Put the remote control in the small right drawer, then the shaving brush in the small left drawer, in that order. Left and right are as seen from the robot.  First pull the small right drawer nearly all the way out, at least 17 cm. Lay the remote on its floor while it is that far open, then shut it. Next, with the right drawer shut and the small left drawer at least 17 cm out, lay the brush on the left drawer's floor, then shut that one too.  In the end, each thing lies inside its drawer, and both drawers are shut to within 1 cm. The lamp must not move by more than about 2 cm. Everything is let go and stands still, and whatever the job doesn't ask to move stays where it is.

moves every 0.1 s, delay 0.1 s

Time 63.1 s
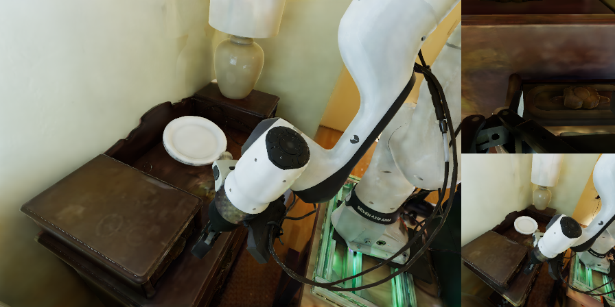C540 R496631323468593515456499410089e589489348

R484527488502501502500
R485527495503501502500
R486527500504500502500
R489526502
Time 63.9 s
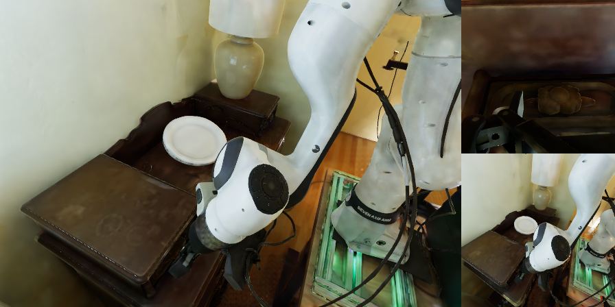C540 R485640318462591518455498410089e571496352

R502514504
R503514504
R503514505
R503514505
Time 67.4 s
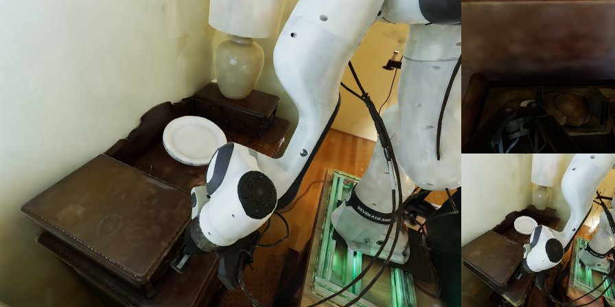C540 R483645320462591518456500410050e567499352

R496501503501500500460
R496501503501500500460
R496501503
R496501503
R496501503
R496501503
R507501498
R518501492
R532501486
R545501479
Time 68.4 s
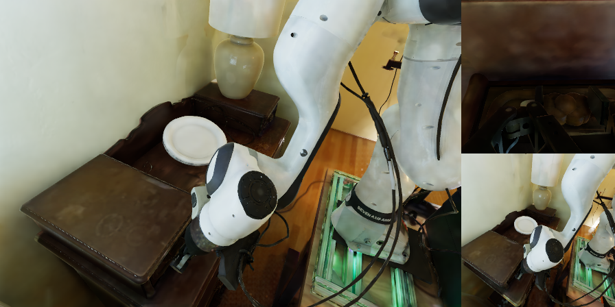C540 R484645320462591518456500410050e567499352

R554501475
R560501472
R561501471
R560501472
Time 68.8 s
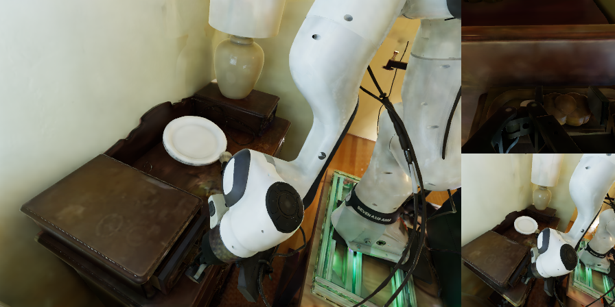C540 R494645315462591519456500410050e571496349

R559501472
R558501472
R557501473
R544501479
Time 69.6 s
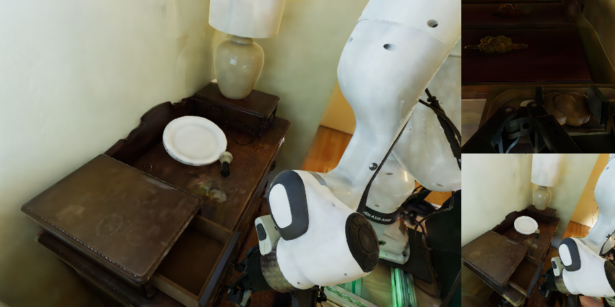C540 R516645304461590520455500410050e581492342

R532501484
R529501486
R527501487
R525501487
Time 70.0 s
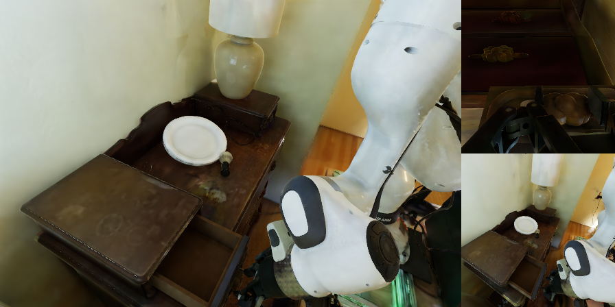C540 R521645302461590520455500410050e583491341

R524501488
R524501488
R524501488
R522501489
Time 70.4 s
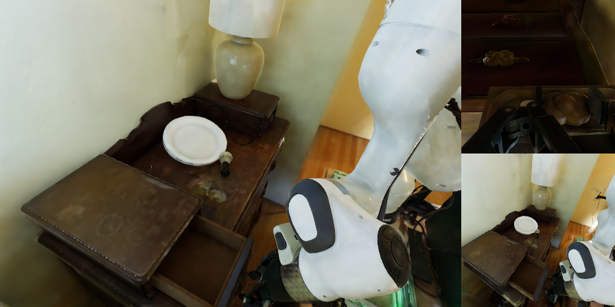C540 R524645300461590520455500410050e585491340

R520501490
R517501491
R516501492499500499522
R513501493499500499522
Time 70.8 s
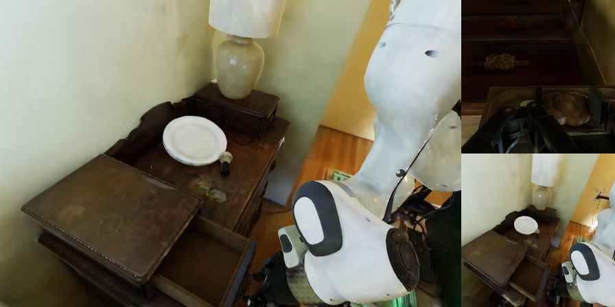C540 R526645299462590520455501410050e586491340

R509501495499500499522
R503500498499501499515
R497499500499501500505
R495498501
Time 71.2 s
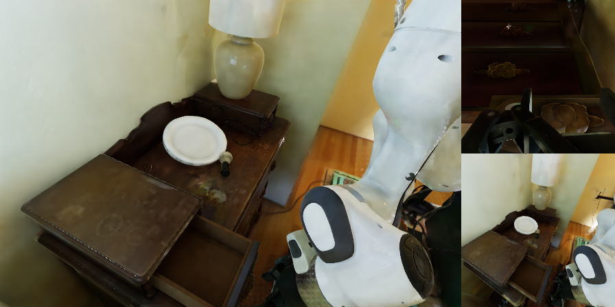C540 R530645298463591519456501410073e587490339

R495498501
R495499501
R496499501
R497500501
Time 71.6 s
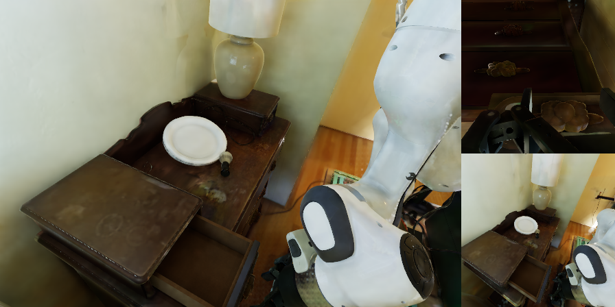C540 R529645298462591520455501411073e587490339

R498500500
hold
hold
hold
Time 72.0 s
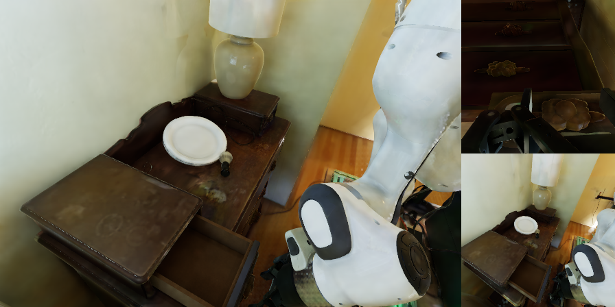C540 R529645298463591519455500411073e587490339

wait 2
R501488500501502501500
R504476501501505502500
R506464507502509502500
R510455513503510504500
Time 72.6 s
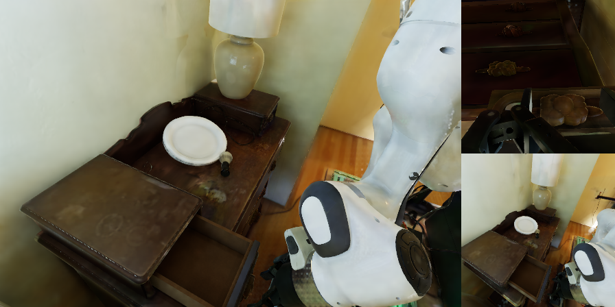C540 R528642298464591520451500413073e591489339

R511453523503511505500
R510454532503511505500
R504464542501512503500
R498474549499514500500
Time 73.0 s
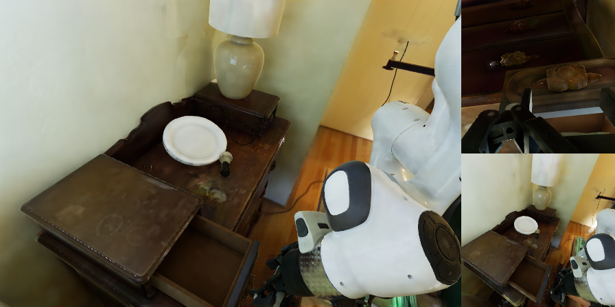C540 R529630301465591524441498419073e609486339

R493485552497514497488
R491494551495514494488
R491500546493513493490
R490502544492513492500
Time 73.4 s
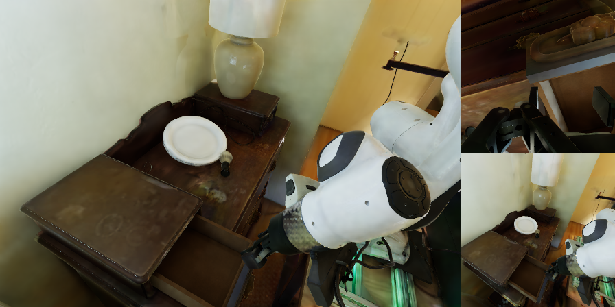C540 R524624316469592525430496429060e619486342

R490503543491514492500
R489503542491513492500
R488503542492513492500
R486503541492513492500
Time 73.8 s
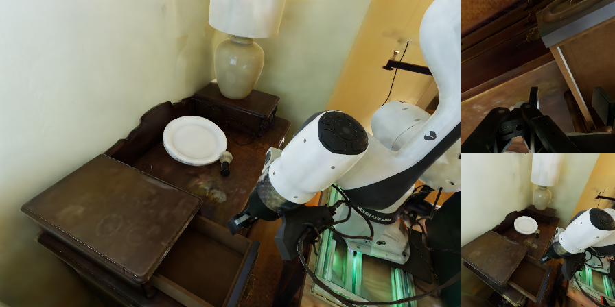C540 R519623330478595520420494440060e617486346

R486504539492513492500
R486506539492513491500
R487507540492513490500
R488508540492513489500
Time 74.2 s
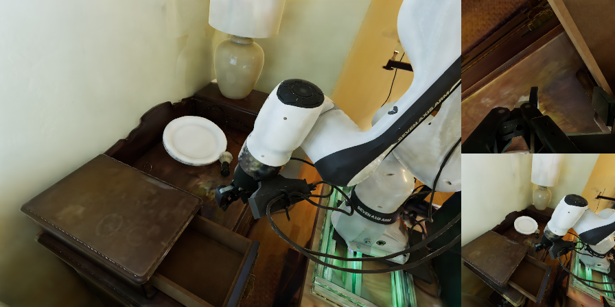C540 R513621343483598514413491452060e615485349

R490508541493513489500
R491508542493513490500
R492508540493512490500
R495508541493512490500
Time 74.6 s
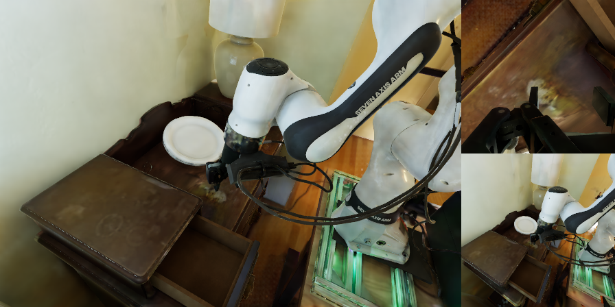C540 R509620357489599508407492465060e610485351

R497508541493512490500
R498508540493512491500
R501508541494511492500
R504508541495510492500
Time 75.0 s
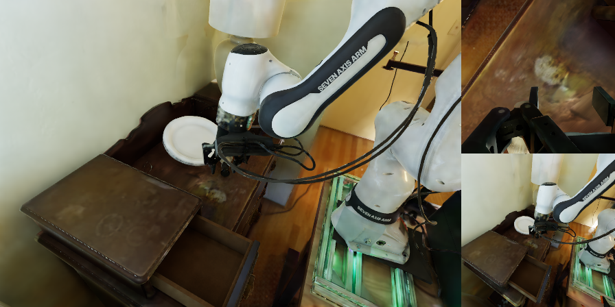C540 R507620371493600503403494478060e606486354

R506508539495510493500
R508508539495510493500
R510508539496509494500
R511509538496509494500
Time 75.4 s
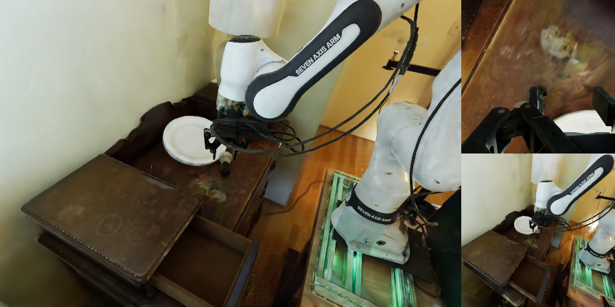C540 R507620386495600501401495489060e603486356

R512514537496508494500
R511519535496508494500
R509529530497506494500
R506535524497505495500
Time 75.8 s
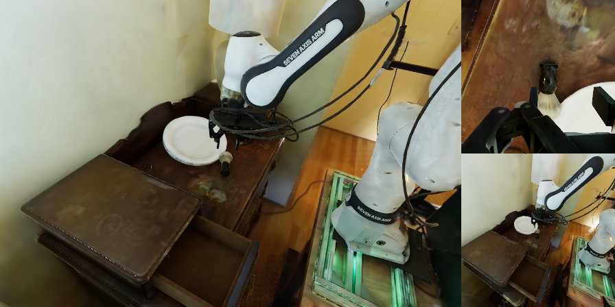C540 R510621399496600501400496498060e600487359

R503534515498503496500
R500534508498502496500
R499532503498501496500
R499529501498501497500
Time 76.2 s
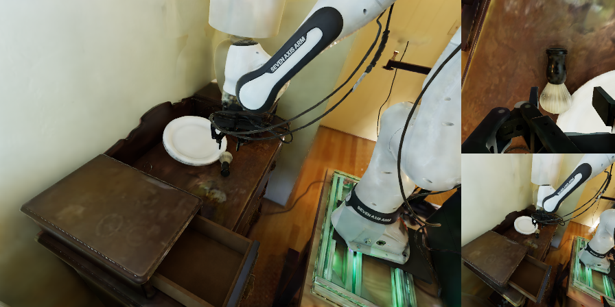C540 R511628406498600500400498502060e593488361

R499527500498500497500
R500524499498500497500
R500521499498500497500
R500520498499500497500
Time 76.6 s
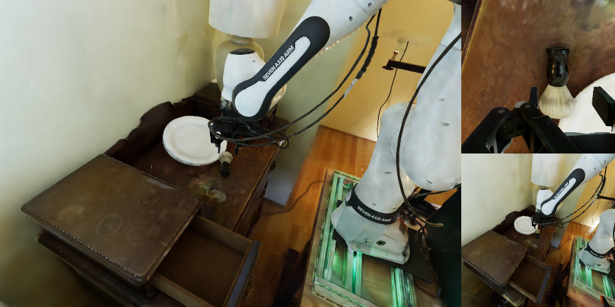C540 R511634407498600501400498502060e588490362

R500519498
R501520497
R501518496498500498500
R501515495498500498500
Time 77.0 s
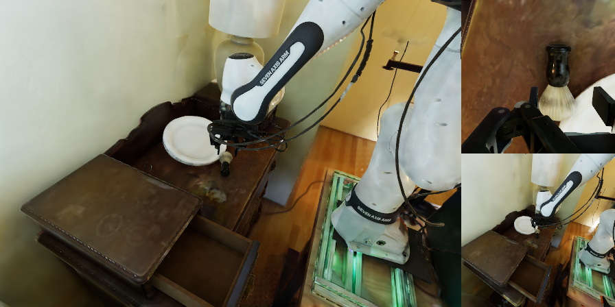C540 R511636408498600502400498502060e585491363

R501512495498500497500
R502510494498500497500
R502509494498500497500
R502510494497500497500
R502509494498500497500
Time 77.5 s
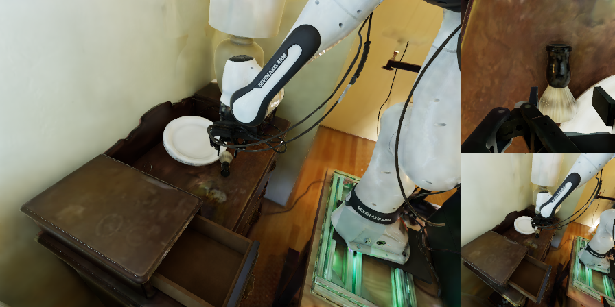C540 R511637408498600502400498502060e584492363

R501507495
R500503496
R500500497
R500498498
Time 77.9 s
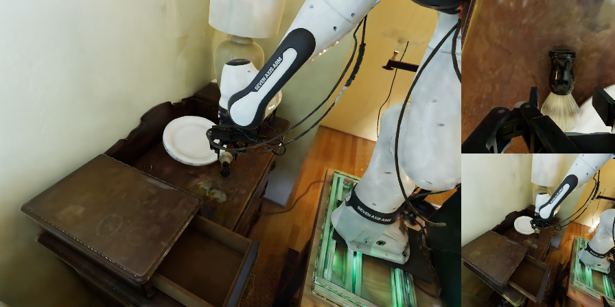C540 R511640407500600500400500502060e582492363

R500498499
R501498499
R501498499
R501498499
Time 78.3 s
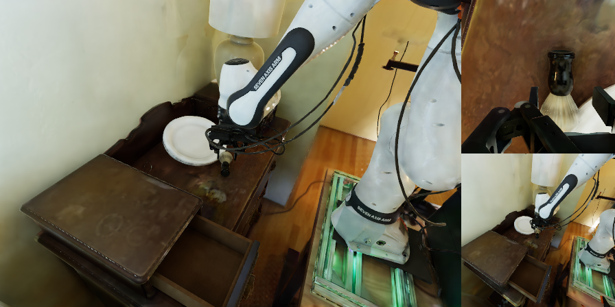C540 R511640407501600500400501502060e582492363

hold
hold
hold
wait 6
R502501500
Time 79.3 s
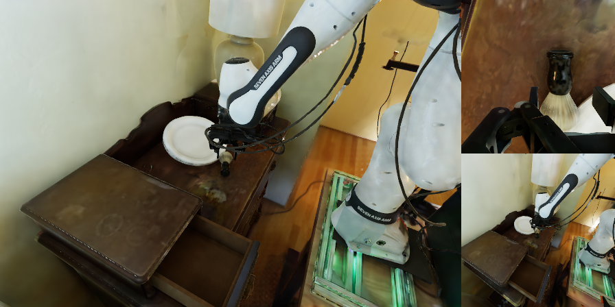C540 R511639407501600500400501502060e582492363

R502501500
hold
hold
hold
hold
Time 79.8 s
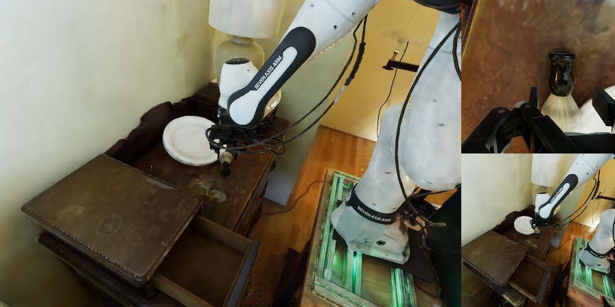C540 R511639407501600500400501502060e582492363

hold
R500510500
R500520500500501501500
R499530500
R498538501
R497541502
R496542503500500500500
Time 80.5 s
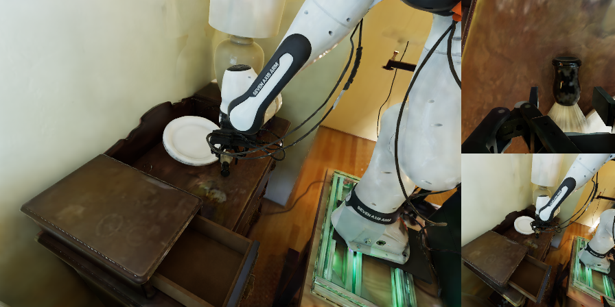C540 R512645405500600499400500504060e579494364

R495532504
R494522505
R492513506501499501460
R491508506501499501460
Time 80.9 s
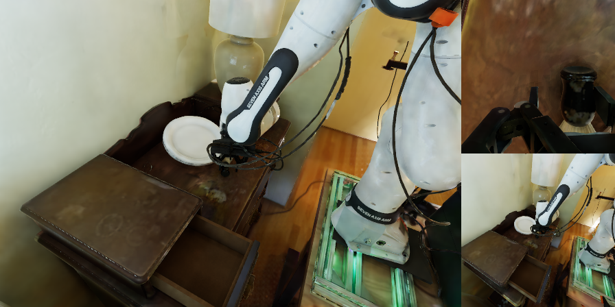C540 R513652405501600499400501505058e573497366

R491506506500499501460
R492506505500499501460
R494507504500499501465
R496507503500499500474
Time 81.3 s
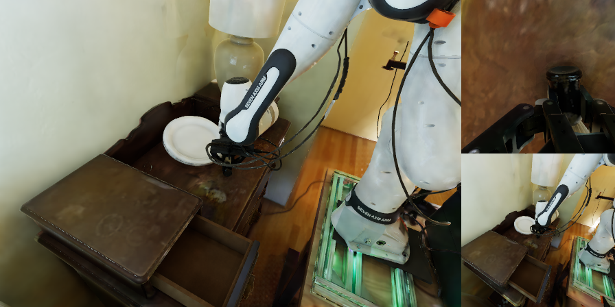C540 R512652405500600499400500505026e573498366

R498507502500499500475
R499507502500499500475
R499507502
R499507502
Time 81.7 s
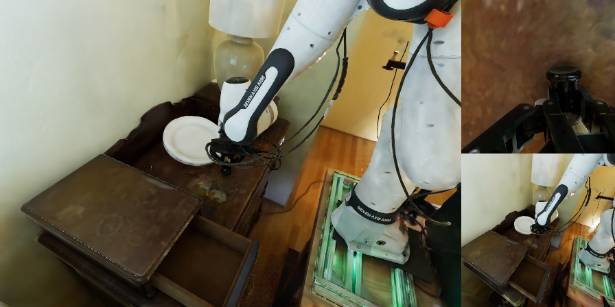C540 R511652406500600499400500505025e572498366

R499507502
R499507502
R505505497
R511504492
R517500488
R522496484
R524476482
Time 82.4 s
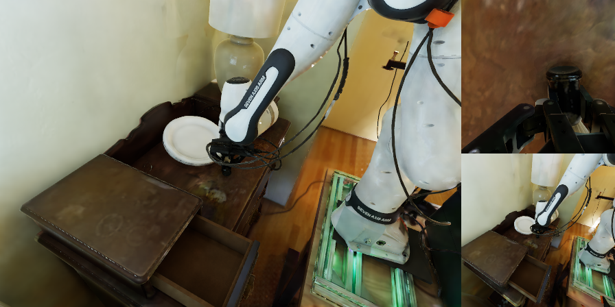C540 R512652406499600499400499504025e573497366

R523456482
R518437478500498499490
R513423474500497499490
R510427468500494500490
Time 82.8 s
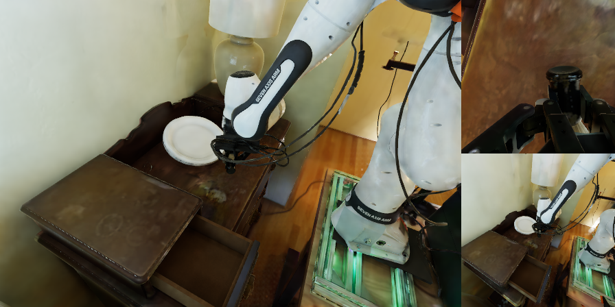C540 R514644402500600500400500502025e581493363

R510436465500492500490
R510453461500486500490
R509465458501482499490
R507477456501478499490
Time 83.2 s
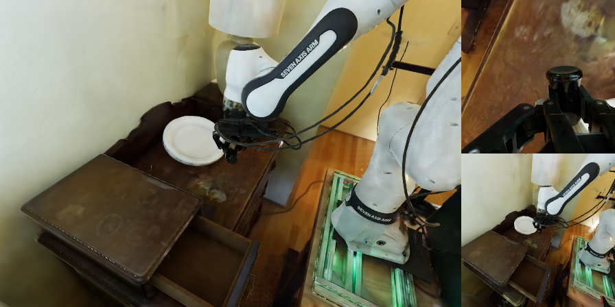C540 R513626394499600499400499492025e598487358

R505484457501475498490
R506488457501474498490
R507490458501474499490
R509491456501474499490
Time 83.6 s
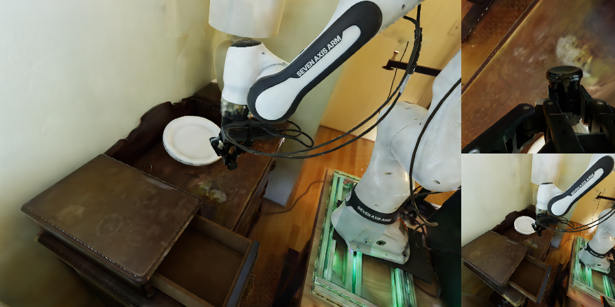C540 R511622381499600499405499469025e604486356

R512492454501474499490
R514492453502475499490
R516492452502476499490
R518492453501478499490
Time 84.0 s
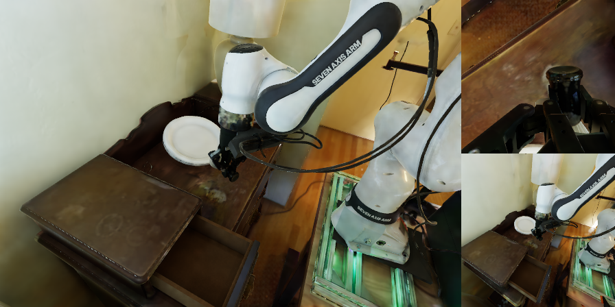C540 R511621367499600499416499446025e606486354

R519493454501479499490
R517494454501480499490
R515495453501481499490
R512496453501483499490
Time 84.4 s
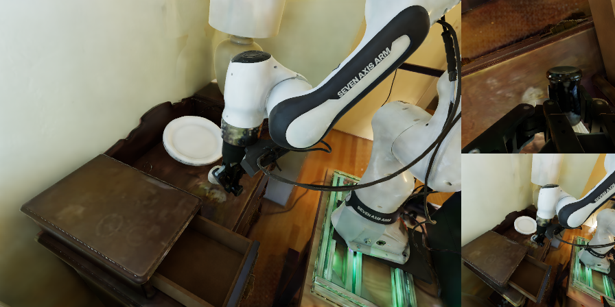C540 R513620353500600499429499429025e609485352

R508497453501485499490
R504498453500486499490
R501499454500487499490
R495500454500489499490
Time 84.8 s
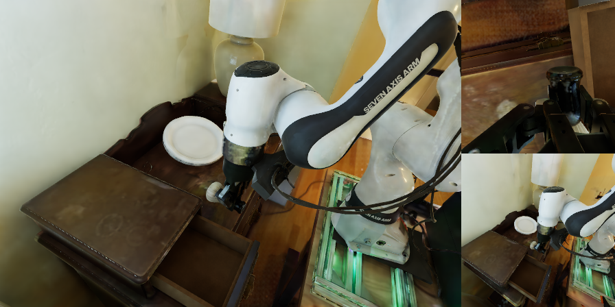C540 R514620338500600500442500419025e609485351

R489502454500491499490
R485504455500492499490
R488504468500496499490
R487505472500497499490
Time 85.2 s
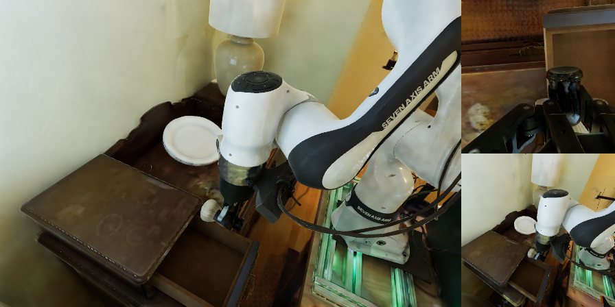C540 R512620325499600500451500413025e606486349

R488504475
R487503475500499499490
R490503478
R491502480
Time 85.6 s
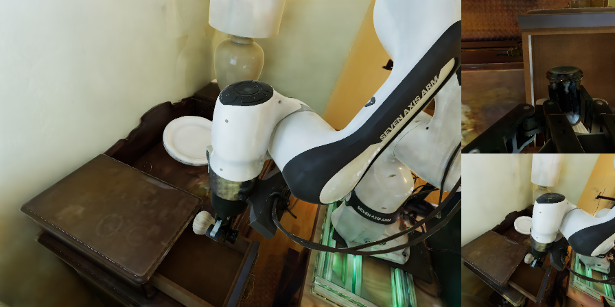C540 R508621319500600500454500411025e600486347

R493502483500501499490
R494501485
R495501486500501499490
R496501487
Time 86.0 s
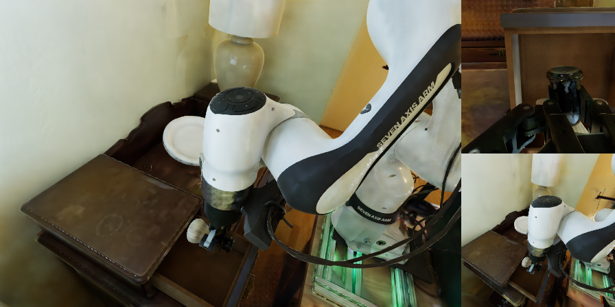C540 R506622314500600500456500410025e597487345

R496501487500501499490
R497500487
R498500490
R499499492
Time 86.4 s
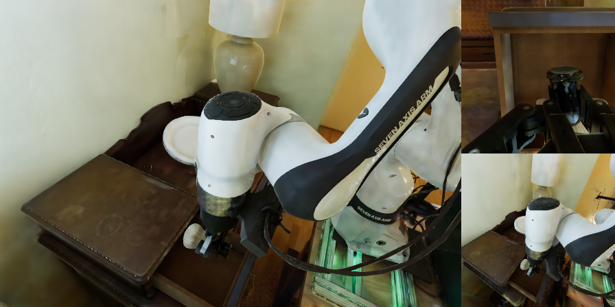C540 R504623312500600499457499410025e595487345

R500499495
R501499496
R502499497
R502499497
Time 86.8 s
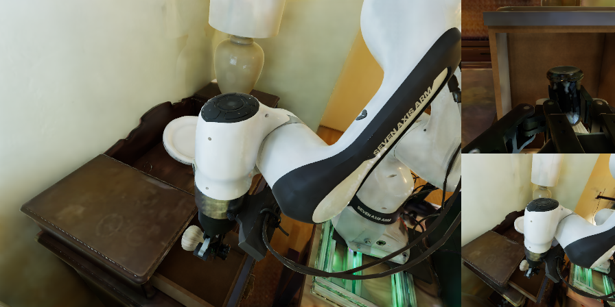C540 R504623311500600499456499410025e594488344

R502499498
R502499499
hold
R500499502
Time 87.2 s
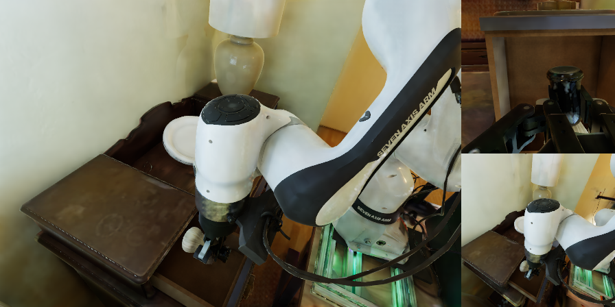C540 R504623309500600499455500411025e594488344

R500499503
R500500502
hold
hold
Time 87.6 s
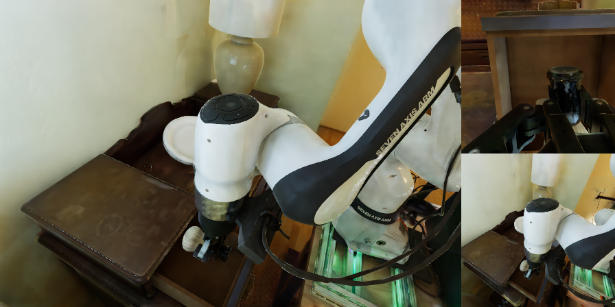C540 R504622310501600500455500411025e594488344

hold
R501515500501499501490
R501530499
R501540499
R501546499
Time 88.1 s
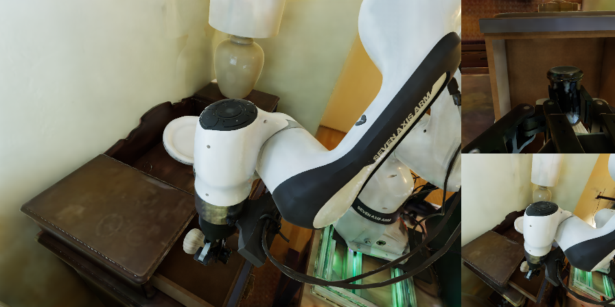C540 R505626310502600500455501411025e591488343

R501544499
R500537499
R499530499
R498523500
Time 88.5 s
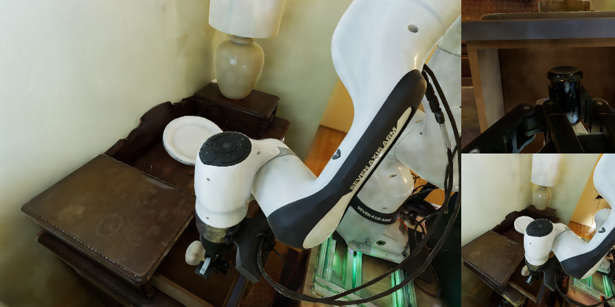C540 R505638309502600500455501411025e583491341

R498518500
R498513500
R497511500
R497510500
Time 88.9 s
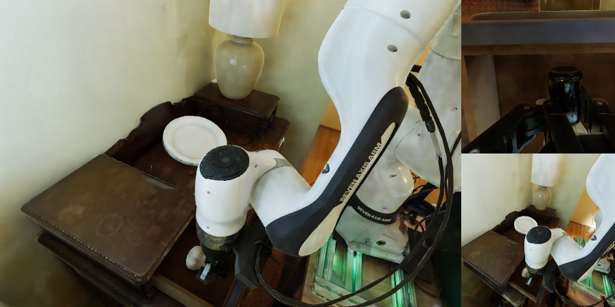C540 R506643309502600500455502411025e578493340

R497510500
R497511500
R497511500
R497508499
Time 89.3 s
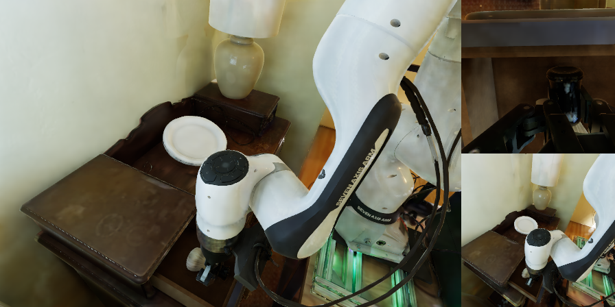C540 R506646309502600501455501411025e576494340

R497505499
R497502499500499502533
R496501499500499502533
R496501499500499502533
